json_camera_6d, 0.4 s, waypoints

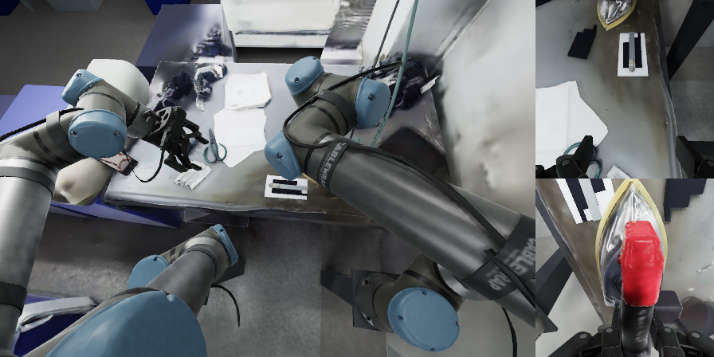R 215 -59 629, 47 46 76, 33 -88 33, 32. L -198 -69 634, 56 36 75, -11 93 -36, 87. Camera 752, -7 -36 -93
{"right": {"position": [0.215, -0.059, 0.629], "rotation": [-0.822, -0.095, 0.561, 0.328, -0.885, 0.331], "gripper": 0.032}, "left": {"position": [-0.198, -0.069, 0.634], "rotation": [0.821, -0.116, -0.560, -0.113, 0.927, -0.357], "gripper": 0.087}}

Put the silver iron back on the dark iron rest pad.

{"right": {"position": [0.375, -0.096, 0.633], "rotation": [-0.712, -0.302, 0.634, 0.569, -0.777, 0.269], "gripper": 0.000}, "left": {"position": [-0.198, -0.069, 0.634], "rotation": [0.820, -0.117, -0.561, -0.113, 0.927, -0.358], "gripper": 0.088}}
